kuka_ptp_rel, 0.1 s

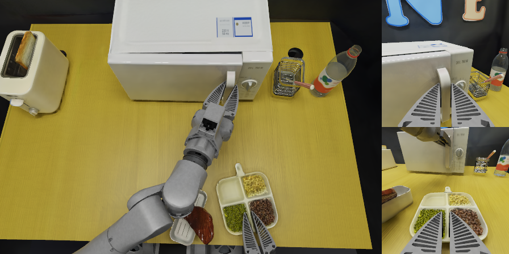R joints -144 -39 5 -134 25 8 -13, 176 -232 27, 89 19 -42, 21 -98 -1, 14. L joints 48 5 46 -103 -32 39 36, 517 -165 182, 88 -36 -30, -38 -92 0, 22. Base. Camera 204 -84 797, 31 4 -95, 2 -100 -3

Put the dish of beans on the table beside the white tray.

R: GRIP(16.5)
L: PTP_REL {A1 -0.26, A2 -0.58, A3 0.08, A4 0.67, A5 0.15, A6 -0.01, A7 0.54}
L: GRIP(0.0)
